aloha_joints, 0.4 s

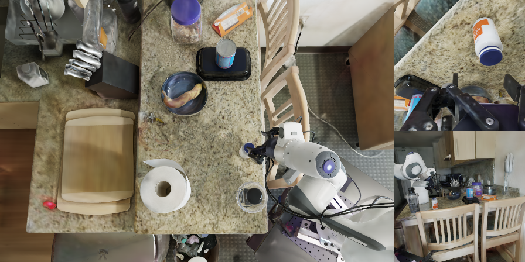R joints -6 -33 4 -156 2 153 1, 475 -23 153, 50 -5 -87, 10 99 0, 71. Camera 502 263 1253, 14 -17 -98, -79 -61 -1
[-0.106, -0.577, 0.064, -2.723, 0.042, 2.677, 0.011, 0.80]

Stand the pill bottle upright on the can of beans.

[-0.099, -0.657, 0.112, -2.834, 0.047, 2.739, 0.053, 0.80]
